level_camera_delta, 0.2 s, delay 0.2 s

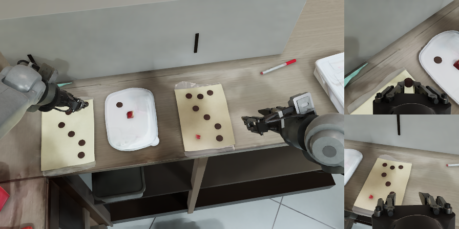R 219 761 418, -26 77 58, 92 0 40, 53. L -283 874 523, 25 88 40, 86 -2 -51, 20. Camera 916, 0 88 48, 100 0 0

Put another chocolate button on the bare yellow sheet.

R500500500 L434499493501500501493
